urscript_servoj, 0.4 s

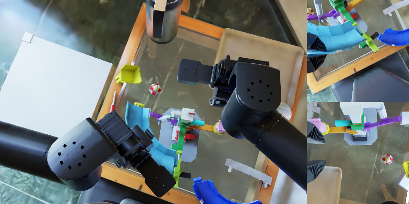R joints -42 -25 74 -90 31 51 72, 407 -84 206, 0 5 -100, 99 15 1, 31. L joints -29 42 -88 -130 -51 56 -77, 190 57 235, -5 -13 -99, -86 51 -2, 3. Camera 172 16 1086, 18 6 -98, 31 -95 0
servoj([-0.7396, -0.4392, 1.2989, -1.5781, 0.5347, 0.8975, 1.2649]) # right
rq_move(171) # right
servoj([-0.5022, 0.7246, -1.5307, -2.2707, -0.8916, 0.9786, -1.3501]) # left
rq_move(246) # left

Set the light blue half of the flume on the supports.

rq_move(170) # right
servoj([-0.5020, 0.6825, -1.5566, -2.2468, -0.9177, 1.0008, -1.3574]) # left
rq_move(255) # left
